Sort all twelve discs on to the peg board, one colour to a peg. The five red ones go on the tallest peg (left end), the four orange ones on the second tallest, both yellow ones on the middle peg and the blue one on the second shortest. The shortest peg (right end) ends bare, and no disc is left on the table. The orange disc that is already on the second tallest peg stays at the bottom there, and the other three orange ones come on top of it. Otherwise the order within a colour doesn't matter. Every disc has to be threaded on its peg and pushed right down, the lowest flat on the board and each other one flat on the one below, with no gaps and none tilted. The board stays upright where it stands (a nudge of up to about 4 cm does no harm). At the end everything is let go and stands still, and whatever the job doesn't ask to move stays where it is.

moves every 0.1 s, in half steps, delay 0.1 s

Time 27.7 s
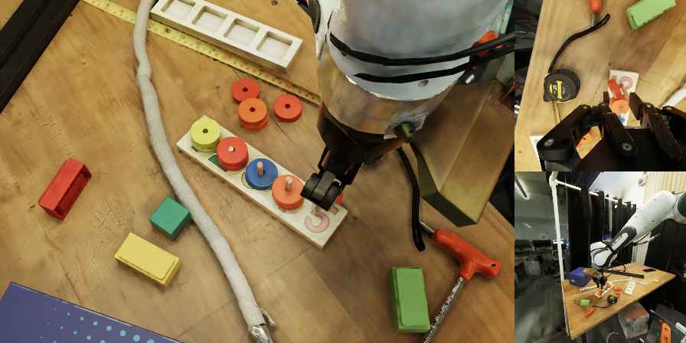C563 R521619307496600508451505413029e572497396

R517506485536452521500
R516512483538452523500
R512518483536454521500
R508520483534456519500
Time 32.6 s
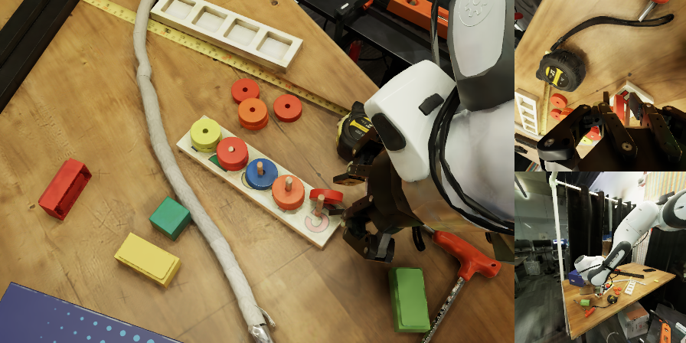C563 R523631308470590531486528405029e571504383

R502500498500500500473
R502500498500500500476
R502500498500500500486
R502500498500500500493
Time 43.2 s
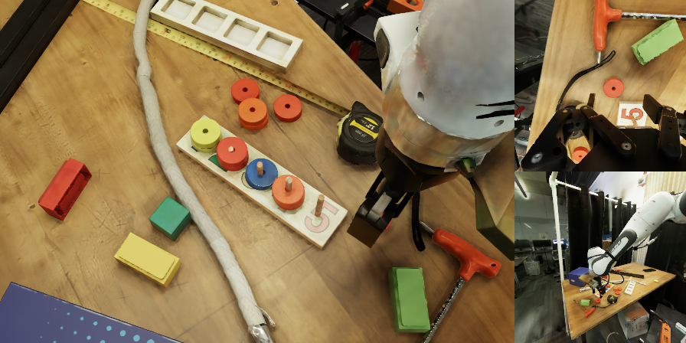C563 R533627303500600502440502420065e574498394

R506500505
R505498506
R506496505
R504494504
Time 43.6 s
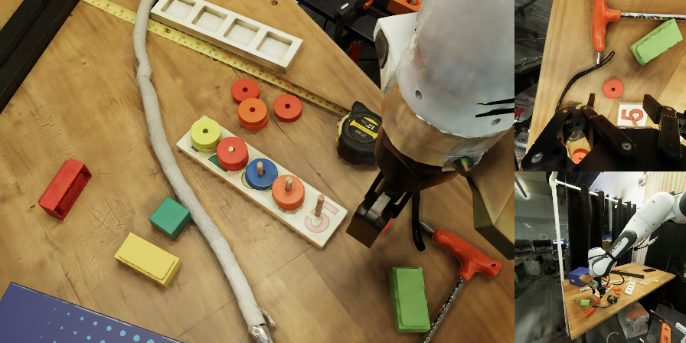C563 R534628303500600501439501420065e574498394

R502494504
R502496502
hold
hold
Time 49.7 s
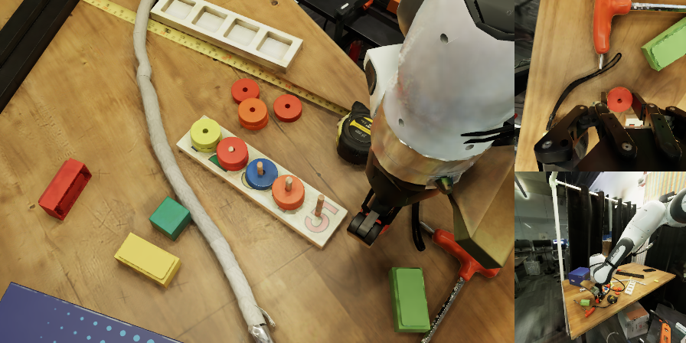C563 R534637303500600500440500420036e573500390

R500416502
R500400502
R500394500
R486420501
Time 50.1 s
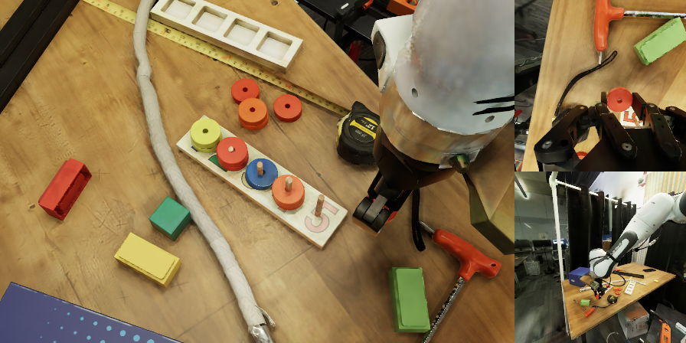C563 R534625304500600500440500420036e575497395

R472448500
R438478501
R408496500
R408508498
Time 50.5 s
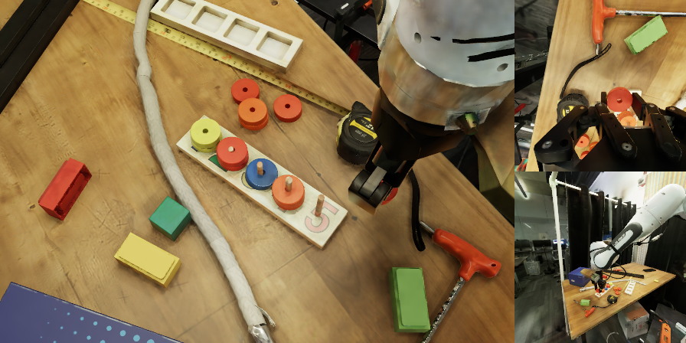C563 R528617305500600499439499420036e575495399

R416518491
R449528486
R475532482
R490526481
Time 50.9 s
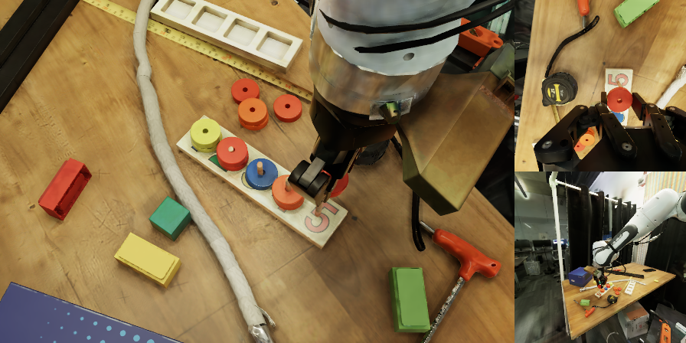C563 R518619306499600500439499421036e572496398

R494520481
R494512479
R494510479
R494508481
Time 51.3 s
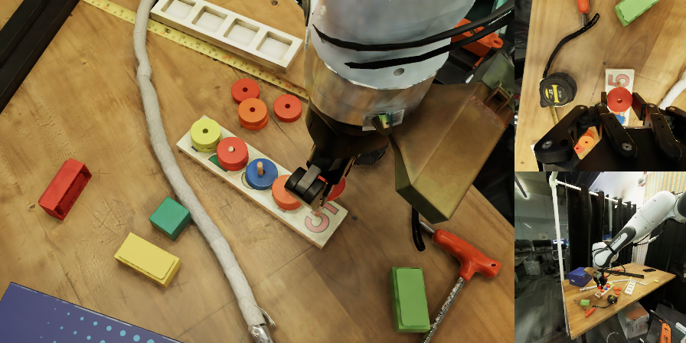C563 R518620306500600500439500421036e572497396

R494510481
R495510484
R497508488
R501504492
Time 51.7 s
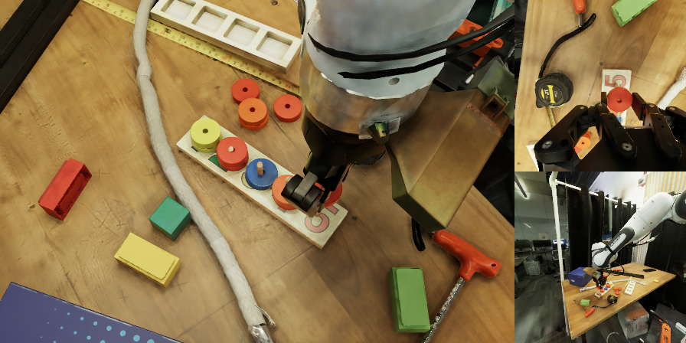C563 R517621304500600500440500420036e571498395

R502500496
hold
R502496502
R502496504
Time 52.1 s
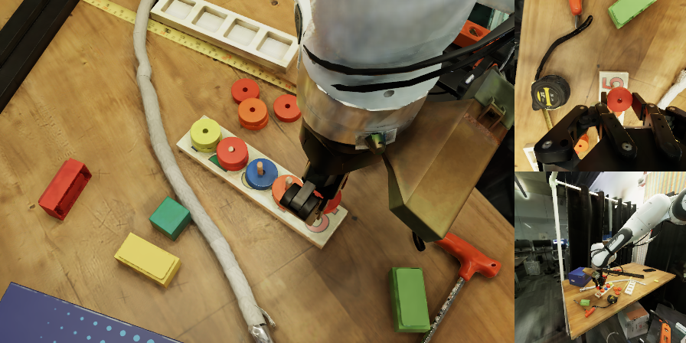C563 R517622303500600500440500420036e571499394

R502498504
R502498504
R502498504
R502498504
R502498504
R502498504
R502498504
R502498504
R502498502
R502498502
R502498502
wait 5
R500502502
R500504502
R500506500
R498506500
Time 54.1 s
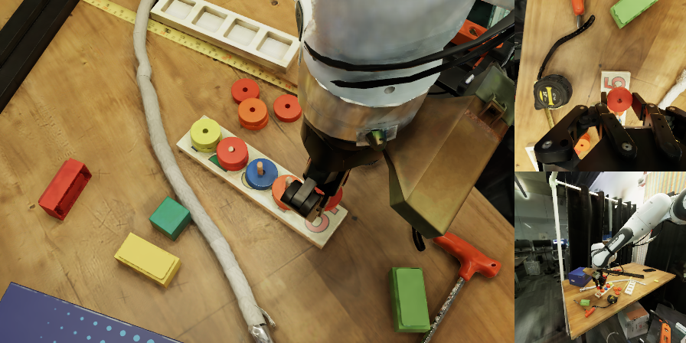C563 R518622304501600501440501420036e571498394

R498504498
R496504496
R496504496
R496504496
R496504496
R496504496
R496506496
R496506496
R496506496
R498506498
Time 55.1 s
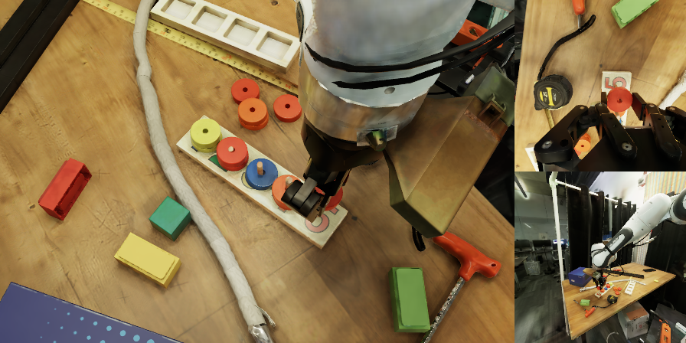C563 R518622304501600500440501420036e571498394

R498506498
R498506498
R498504498
hold
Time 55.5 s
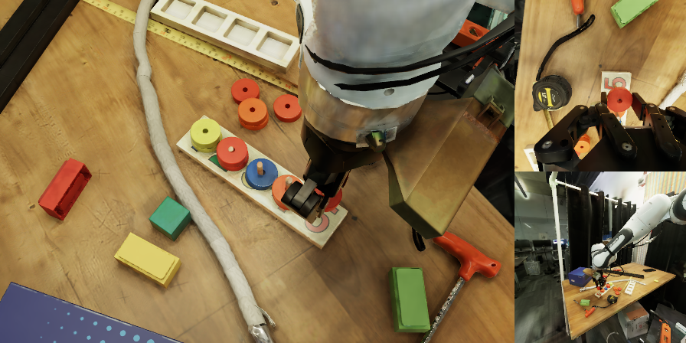C563 R517623304500600500440500420036e571498394

R498504498
R498504498
R498504498
R498504498
R498506498
R498506498
R498508498
R498508498
R498508498
R498508500
R498508500
R498508500
R498508500
R500508500
R500508500
R500508500
R498498498
R498488498
R498488498
R500488498
R500488498
R500488500
R500486500
R502486500
R502488500
R504490502
R506492505
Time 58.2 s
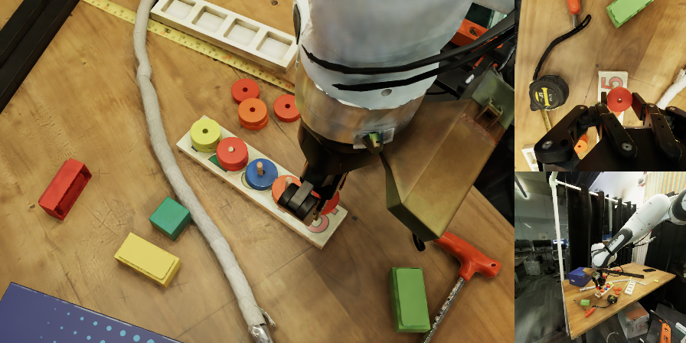C563 R517622303500600499440499420036e571499394

R505494506
R506496505
R504496504
R504496502
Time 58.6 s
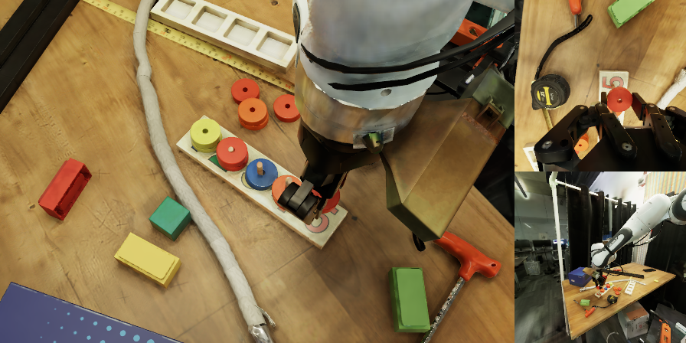C563 R517622304501600500440501420036e571499394

R504496502
R502498502
hold
hold
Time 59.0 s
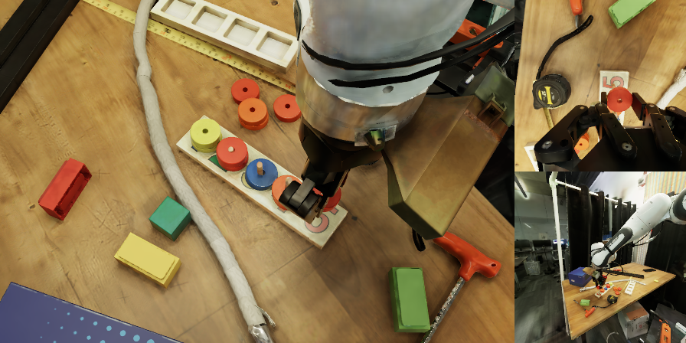C563 R517621304501600500440501420036e571498394

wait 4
R502504502
R502508502
R500508500
R500506498
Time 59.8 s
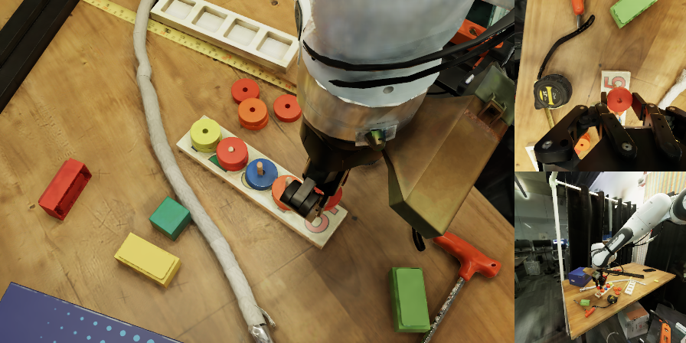C563 R518622304501600501440501420036e571498394

R498504496
R496504496
R496504496
R496504496
R496504496
R496504496
R496506496
R496506496
R496506496
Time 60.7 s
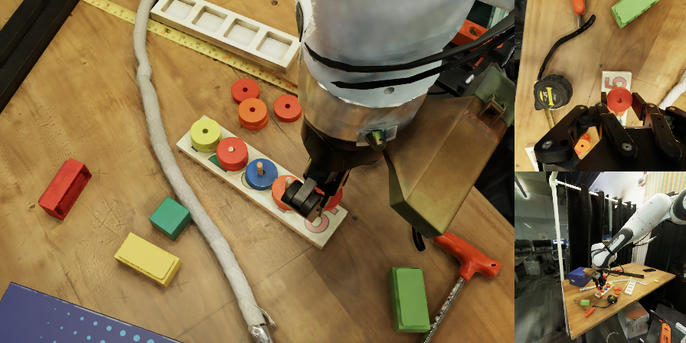C563 R518622304501600500440501420036e571498394

R498504498
R498504498
R498504498
R498504498
R498504498
R498504498
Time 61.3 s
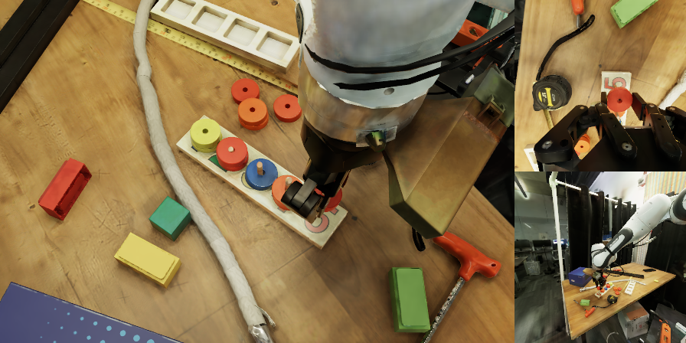C563 R518623304500600500440500420036e571498394

R498504498
R498504498
R498504498
R498506498
R498506498
R498508498
R498508498
R498508498
R498508498
R498508500
R498508500
R498508500
R498508500
R498508500
R498508500
R498498498
R498488498
R498488498
R498488498
R498488500
R500488500
R500490500
R502492502
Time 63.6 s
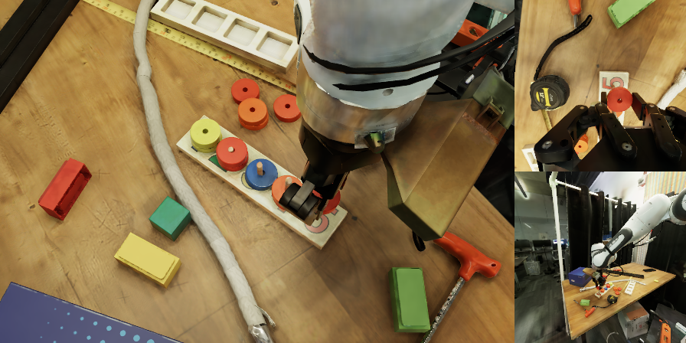C563 R517622303500600499440499420036e571499394

R504494504
R503496506
R504496504
R504498504
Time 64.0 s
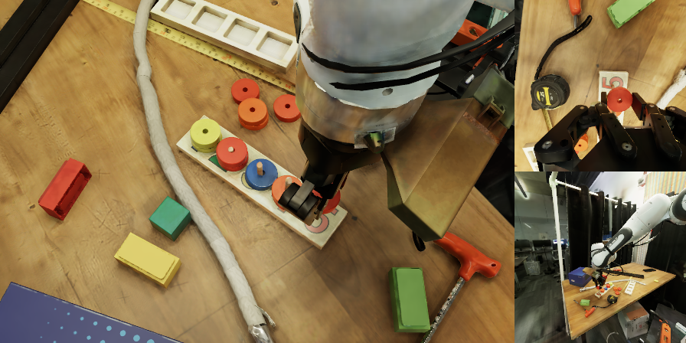C563 R517621303500600500440500420036e571499394

R502498502
R502498502
hold
hold
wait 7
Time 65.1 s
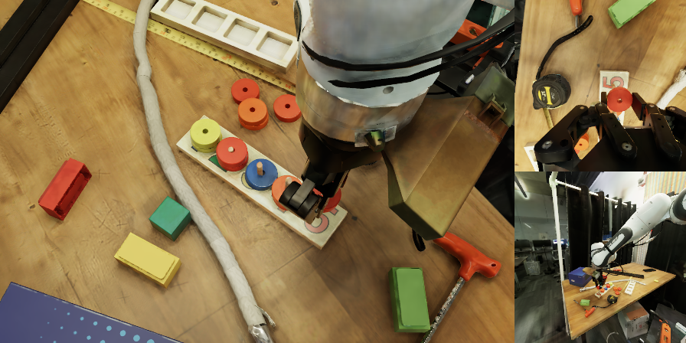C563 R517621304501600500440501420036e571498394

R502504502
R502508502
R502508502
R502508502
R500508500
R500506498
R498506498
